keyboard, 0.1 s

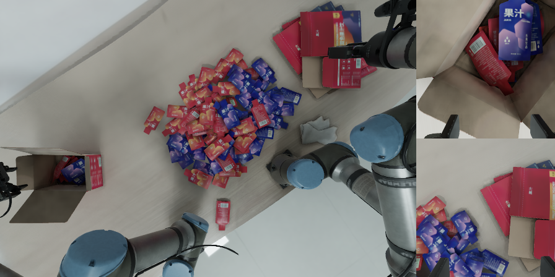R 384 560 281, -6 89 45, 99 0 13, 88. L -721 788 -109, 0 100 -1, 56 -1 -83, 73. Camera 999, 0 100 5, 100 0 0

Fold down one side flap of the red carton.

L> a5 e3 x13
